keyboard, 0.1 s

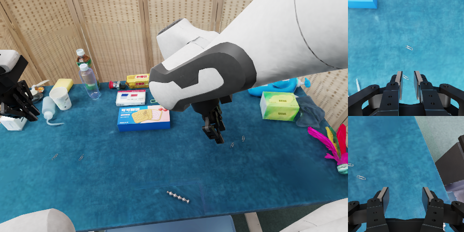R 128 512 392, 42 88 -20, -23 -10 -97, 45. L -430 476 441, 22 98 3, 10 0 -99, 16. Camera 728, -1 74 67, 100 1 0

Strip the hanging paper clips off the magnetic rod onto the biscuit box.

R> d8 r7 w4 j1
